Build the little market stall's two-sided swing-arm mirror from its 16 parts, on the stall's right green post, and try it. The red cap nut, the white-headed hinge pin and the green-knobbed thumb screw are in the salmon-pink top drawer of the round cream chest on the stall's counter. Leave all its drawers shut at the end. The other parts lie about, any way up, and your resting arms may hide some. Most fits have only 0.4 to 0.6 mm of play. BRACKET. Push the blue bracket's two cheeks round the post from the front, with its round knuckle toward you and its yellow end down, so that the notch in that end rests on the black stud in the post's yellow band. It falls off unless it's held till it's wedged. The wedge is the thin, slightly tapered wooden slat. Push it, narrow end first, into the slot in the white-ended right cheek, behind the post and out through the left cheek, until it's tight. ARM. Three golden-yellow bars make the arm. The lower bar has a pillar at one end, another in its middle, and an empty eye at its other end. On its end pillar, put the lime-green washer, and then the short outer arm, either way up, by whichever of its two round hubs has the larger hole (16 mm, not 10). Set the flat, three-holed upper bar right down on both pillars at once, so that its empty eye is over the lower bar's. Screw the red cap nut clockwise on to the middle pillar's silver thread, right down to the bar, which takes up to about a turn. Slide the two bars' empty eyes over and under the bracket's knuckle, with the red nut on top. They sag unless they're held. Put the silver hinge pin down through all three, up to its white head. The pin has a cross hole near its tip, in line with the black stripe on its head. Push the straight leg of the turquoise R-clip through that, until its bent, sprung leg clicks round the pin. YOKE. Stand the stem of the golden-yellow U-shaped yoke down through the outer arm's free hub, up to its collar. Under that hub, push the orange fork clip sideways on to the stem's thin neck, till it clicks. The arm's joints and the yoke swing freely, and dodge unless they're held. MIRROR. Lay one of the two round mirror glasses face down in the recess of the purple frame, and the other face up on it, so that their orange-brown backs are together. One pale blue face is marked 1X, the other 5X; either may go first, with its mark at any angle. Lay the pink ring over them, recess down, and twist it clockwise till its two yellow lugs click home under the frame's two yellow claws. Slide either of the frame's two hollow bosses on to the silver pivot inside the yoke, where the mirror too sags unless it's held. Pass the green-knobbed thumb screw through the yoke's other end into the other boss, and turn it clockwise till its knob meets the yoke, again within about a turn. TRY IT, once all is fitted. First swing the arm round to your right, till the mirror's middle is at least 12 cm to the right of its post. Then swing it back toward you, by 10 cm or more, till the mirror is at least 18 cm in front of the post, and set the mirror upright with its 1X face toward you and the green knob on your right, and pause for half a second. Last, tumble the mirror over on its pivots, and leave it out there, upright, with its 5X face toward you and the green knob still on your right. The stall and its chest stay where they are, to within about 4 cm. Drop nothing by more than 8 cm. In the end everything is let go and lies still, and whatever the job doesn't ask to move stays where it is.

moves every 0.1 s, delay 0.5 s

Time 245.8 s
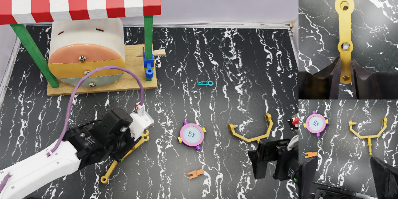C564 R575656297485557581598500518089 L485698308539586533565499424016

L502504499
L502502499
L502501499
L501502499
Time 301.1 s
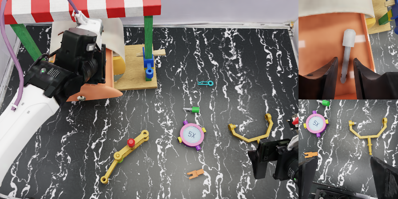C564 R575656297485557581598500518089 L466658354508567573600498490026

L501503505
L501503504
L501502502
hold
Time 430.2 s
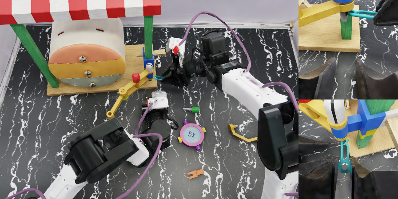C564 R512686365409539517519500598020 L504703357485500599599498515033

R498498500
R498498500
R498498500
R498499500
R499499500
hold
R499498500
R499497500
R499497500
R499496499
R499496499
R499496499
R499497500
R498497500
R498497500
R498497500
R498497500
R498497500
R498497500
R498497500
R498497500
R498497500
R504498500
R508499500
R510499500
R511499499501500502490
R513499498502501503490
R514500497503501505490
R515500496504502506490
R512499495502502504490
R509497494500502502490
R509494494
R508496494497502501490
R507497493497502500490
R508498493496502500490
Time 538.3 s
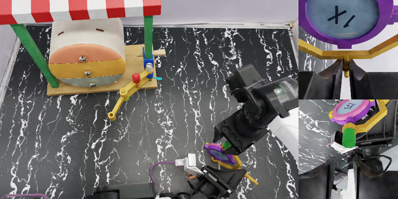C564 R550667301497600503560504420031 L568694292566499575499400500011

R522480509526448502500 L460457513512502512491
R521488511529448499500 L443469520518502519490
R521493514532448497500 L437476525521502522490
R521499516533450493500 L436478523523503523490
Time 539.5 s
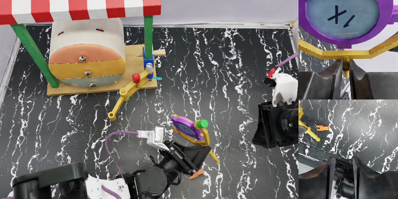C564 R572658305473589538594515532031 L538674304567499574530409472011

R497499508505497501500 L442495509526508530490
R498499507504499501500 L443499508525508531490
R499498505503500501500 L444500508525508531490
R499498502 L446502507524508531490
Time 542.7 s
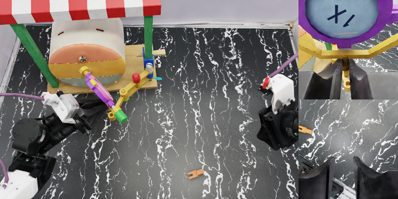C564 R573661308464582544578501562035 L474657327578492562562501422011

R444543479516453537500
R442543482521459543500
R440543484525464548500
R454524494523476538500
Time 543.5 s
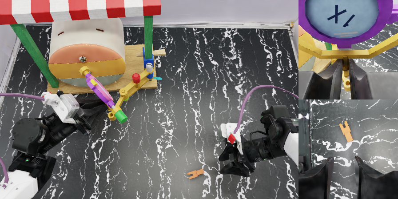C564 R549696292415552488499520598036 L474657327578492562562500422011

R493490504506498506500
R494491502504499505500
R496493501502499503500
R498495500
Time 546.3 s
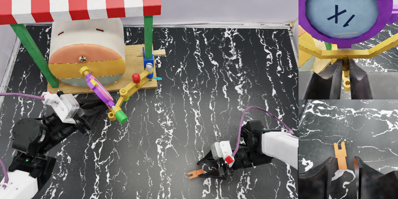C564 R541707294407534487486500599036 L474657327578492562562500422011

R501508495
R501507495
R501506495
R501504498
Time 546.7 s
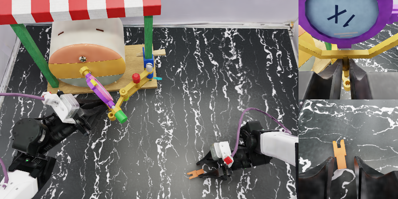C564 R541708294407534487486500599036 L474657327578492562562500422011

R500502499
hold
hold
hold
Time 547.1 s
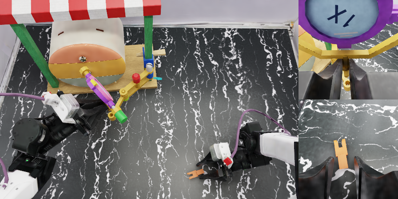C564 R541709293407534487486501599036 L474657327578492562562500422011

hold
hold
hold
hold
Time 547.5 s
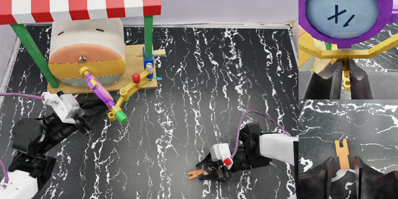C564 R541710293407533487487501599036 L474657327578492562562500422011

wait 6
R501501500500499499465
R501501500500499500465
R501501499500499500477
R501501499499500499488
R501501499499500499488
R501501499499500499488
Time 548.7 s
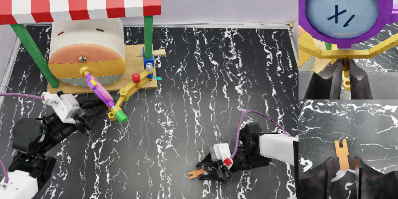C564 R541710293407533487487500599024 L474657327578492562562500422011

R501501499
hold
hold
hold
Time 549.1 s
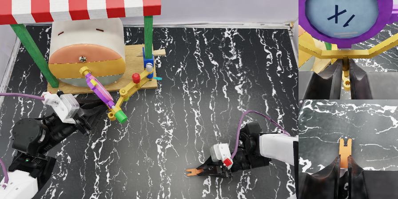C564 R541710293407533487486500599013 L474657327578492562562500422011

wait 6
R501487499 L500501500500502500490
R500474500 L500502500500504500490
R500461500 L500504500500507500490
R496450504501501503490 L500505500500508500490
R486450511502503505490 L499504500500508500490
R477455514500505506490 L500502499501508500490
R467465519500507507490 L501501499502508500490
R460471529502509508490 L501502500502507500490
R456476535503510509490 L501503500501505500490
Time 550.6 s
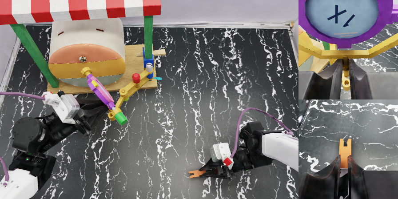C564 R542704292409539485485502599013 L474659327581493558559500419011

R455478537503510509490 L500502500501503499490
R454476540505510509490 L499503501
R452473542507510510490 L498505502
R462476534507508510490 L498506502
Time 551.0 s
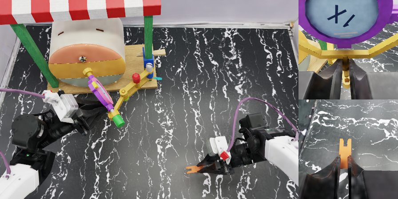C564 R537697294409540487487503599013 L474660326584493553553501415011

R462476533507507510490 L498505502
R460474534508507510490 L498503502
R458473533509505510490 L498504502
R454468536510505510490 L498504502
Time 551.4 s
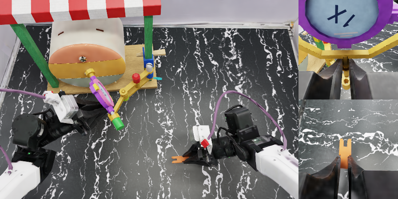C564 R526695301409541494495505600013 L474661326587492549550503413011

R452462540512506511490 L498505502497499500490
R453461539513506511490 L498505502
R455463535512505511490 L498504501
R460465530511504511490 L499503501
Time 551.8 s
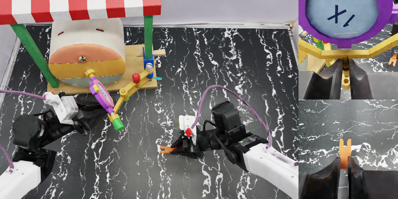C564 R516697308409541501505507600013 L474661326587491549549504413011

R464465527510503511490 L499503500
R468465523510501511490 L500502500
R470466519510500511490 L500502500
R473467515510498510490
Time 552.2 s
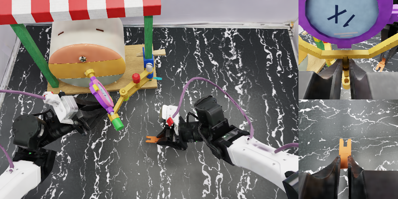C564 R506695316409541509512504599013 L474661326587492549550503413011

R474468512510497510490
R478468510510497510490
R479469509509497510490
R479470509509496511490
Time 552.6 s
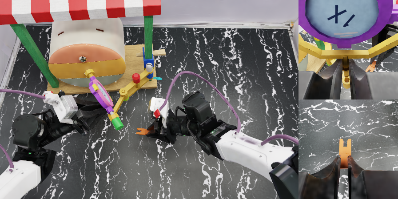C564 R499694321410541514517503598013 L474662326586492550550502413011

R477469509509496511490
R476468509509496511490
R479467508509496511490
R481466508510496511490
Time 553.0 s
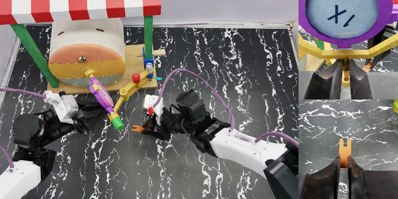C564 R496694322411542516518502598013 L474662326586493550550501413011

R484467508509496511490
R485468508509496511490
R485468507509495511490
R484468507509495511490
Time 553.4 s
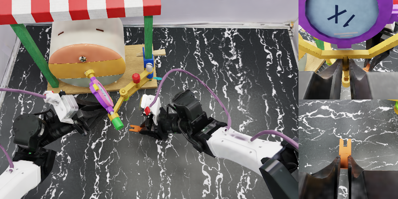C564 R494694323411542516518502598013 L474662326586493550550501413011

R485469506509495511490
R488475504507496509490
R493483501505497506490
R496489501504498504490
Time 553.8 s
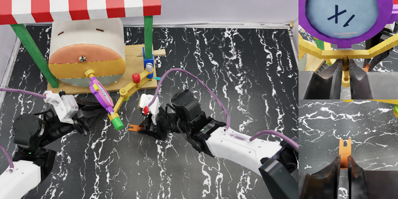C564 R494694323411542516519502598013 L474662326586493550550501413011

R498493501503499503490
R499495501
R500498500
hold
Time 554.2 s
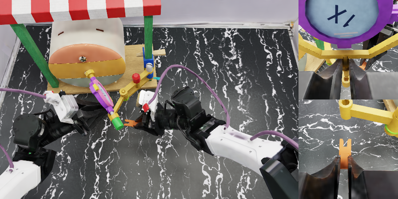C564 R491688325407535516516498599013 L474662326586493550550501413011

R502502500
R502502499
R502502499
R502502499
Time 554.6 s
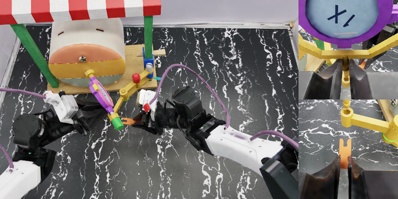C564 R490686325406531515514495599013 L474662326586493550550501413011

R502502499
R502502499
R502502499
R502502499
R502502499
R502502500
R501501500
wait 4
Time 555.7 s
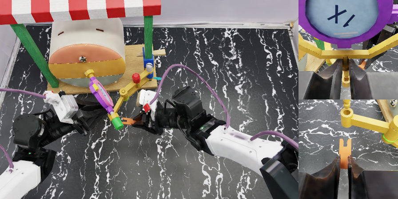C564 R490686325406531515515495599013 L474662326586493550550501413011

L499501500500500499490
L498503500501500498490
L499505500
L499509500
L499512499
L500512499
L500513499497500500490
L500514500496500500490
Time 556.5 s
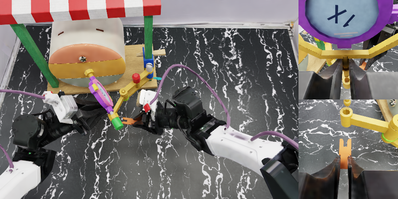C564 R490686325406531516515495599013 L474661326586490550550503413011

L500514500496500500490
L500515500497500500490
L500513499497500500490
L500511499497500500490
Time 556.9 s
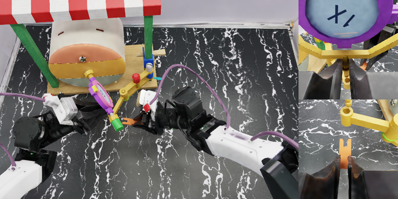C564 R490686325407532516515495599013 L474662326586490549550504413011

L500508499
L500508499
L500508499
L500508499497500500490
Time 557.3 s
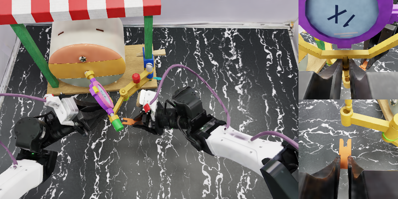C564 R490686325407532516515495599013 L474664326586490550550503413011

L500508499497500500490
L500506499
L500504500
L500504500
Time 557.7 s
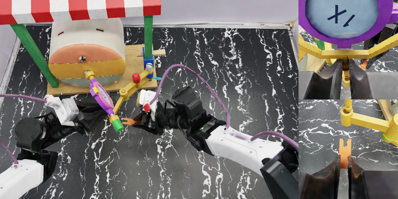C564 R490686325407532516515495599013 L474664326586490549550504413011

L500504500
L500504500
L500504500
L500504500
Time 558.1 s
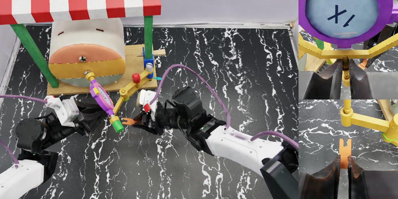C564 R490686325407532516515495599013 L474665326586490550550503413011

L500504500
L500503500
L500503500
L499503500
L499503500
L500503500
L500503500
L500503500
L500503500
L500503500
L500503500
L499503499
L499503498
L498502498
L498496498
L500493496503502499490
L500492496504503499490
L500492496504503499490
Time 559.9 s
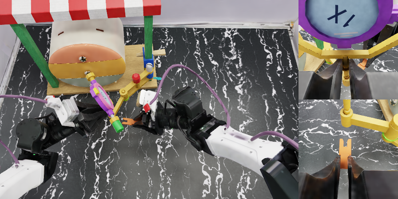C564 R490686325407532516515495599013 L474667326586492551551500414011

L500491496504503499490
L501490495504503499490
L502491495504503499490
L502491496504503500490
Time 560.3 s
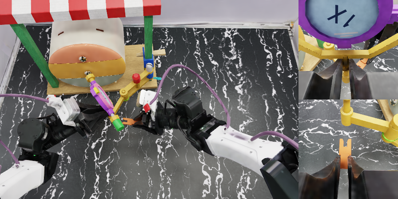C564 R490686325407532516515495599013 L473668327585493552552499415011

L502492497504502500490
L501492498503501500490
L501493499
L500494499
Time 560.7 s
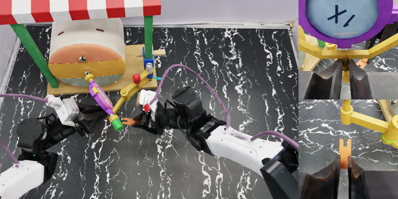C564 R490686325407532516515495599013 L473668326585493552552498415011

L500497500
L500498500
L501498500
L501498501
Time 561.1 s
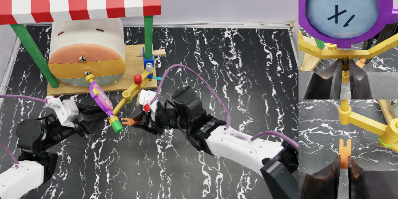C564 R490686325407532516515495599013 L473667326586492551551500414011

L502499502
L502500503
L503502503
L503504504
L503506504
L502507504
L501508505
L500508506
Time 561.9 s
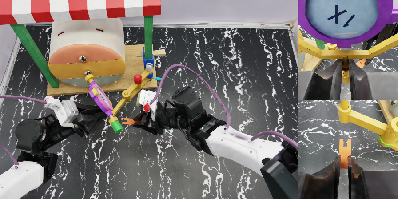C564 R490686325407532516515495599013 L473667326586492550550500414011

L500509506
L500509506
L500509506
L500508506
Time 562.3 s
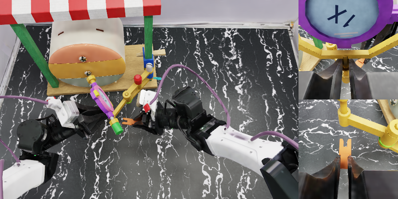C564 R490686325407532516515495599013 L474669325587491549549500413011

L500508506
L500508506
L500507506499497500490
L499507507499496500490
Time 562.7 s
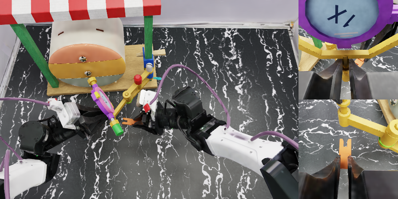C564 R490686325407532516515495599013 L474671325587491548548501412011

L499507507498496500490
L499507507498496501490
L499507507498496501490
L499507507498496501490
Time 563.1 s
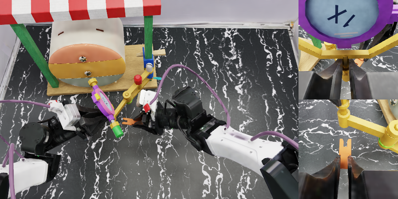C564 R490686325407532516515495599013 L474671325588490547547502412011

L498507507498496501490
L498506507498496501490
L498505507499496501490
L499504506499496501490
